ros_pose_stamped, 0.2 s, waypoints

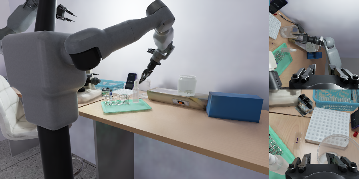R 597 -136 119, 0 56 -83, 100 8 6, 39. L 369 231 541, 32 -86 -41, 8 -40 91, 32. Camera -453 -680 336, 85 48 -22, 49 -87 0
right_pose: {position: {x: 0.5970, y: -0.1363, z: 0.1195}, orientation: {x: -0.643, y: -0.708, z: -0.217, w: 0.196}}
right_gripper: {position: 0.0393}
left_pose: {position: {x: 0.3690, y: 0.2308, z: 0.5409}, orientation: {x: 0.829, y: 0.124, z: 0.114, w: 0.533}}
left_gripper: {position: 0.0322}

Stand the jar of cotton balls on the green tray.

right_pose: {position: {x: 0.5953, y: -0.1337, z: 0.1163}, orientation: {x: -0.643, y: -0.707, z: -0.215, w: 0.200}}
right_gripper: {position: 0.0000}
left_pose: {position: {x: 0.3690, y: 0.2310, z: 0.5410}, orientation: {x: 0.829, y: 0.125, z: 0.114, w: 0.533}}
left_gripper: {position: 0.0320}
